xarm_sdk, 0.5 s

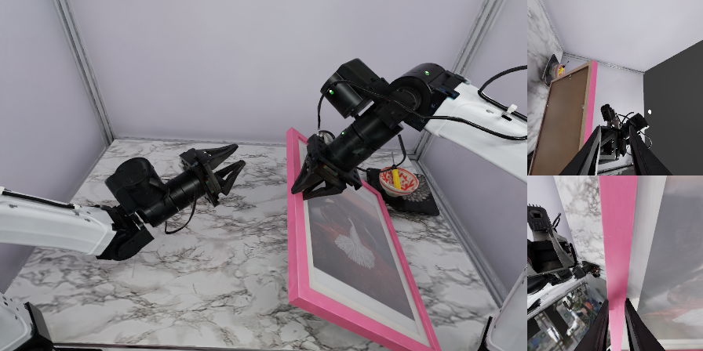R 216 -54 280, -3 58 -82, -5 -82 -58, 20. L 290 71 293, 61 -76 23, 7 35 94, 37. Camera -167 24 640, 76 -2 -65, 1 -100 4
right.set_servo_cartesian([215.7, -54.5, 279.9, -144.8, 3.0, -1.4])
right.set_gripper_position(186)
left.set_servo_cartesian([289.7, 70.7, 293.3, 76.1, 15.5, 35.2])
left.set_gripper_position(341)

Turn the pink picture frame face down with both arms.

right.set_servo_cartesian([211.8, -92.4, 374.3, -131.0, -3.2, -15.1])
right.set_gripper_position(0)
left.set_servo_cartesian([252.6, 10.7, 310.7, 67.3, 19.4, 27.8])
left.set_gripper_position(349)
